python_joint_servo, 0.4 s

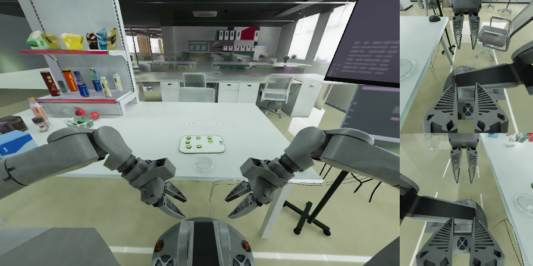R joints -78 -70 -16 -138 23 -46 63, 79 -90 66, 0 58 -82, 100 0 0, 54. L joints 76 70 18 -140 -24 47 -61, 77 83 67, 0 -57 -82, -100 -1 0, 53. Base. Camera -240 26 557, 86 -1 -50, -1 -100 1
right.servo_j([-1.361, -1.226, -0.278, -2.415, 0.396, -0.796, 1.101])
right.gripper.move(0.054)
left.servo_j([1.333, 1.228, 0.310, -2.441, -0.412, 0.828, -1.069])
left.gripper.move(0.053)
base.move(0.000, 0.000, 0.000)

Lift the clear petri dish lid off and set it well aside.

right.gripper.move(0.053)
left.gripper.move(0.054)
base.move(0.020, 0.000, 0.000)
